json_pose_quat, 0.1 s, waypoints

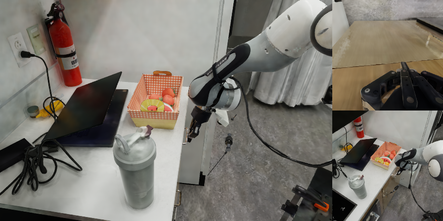R 649 -86 -129, 17 29 -94, -56 81 15, 0. Camera 246 522 551, 53 -61 -59, -75 -67 1
{"arm": {"position": [0.649, -0.086, -0.129], "rotation": [0.122, -0.281, 0.945, 0.116], "gripper": 0.000}}

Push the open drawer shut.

{"arm": {"position": [0.647, -0.086, -0.125], "rotation": [0.124, -0.279, 0.945, 0.116]}}
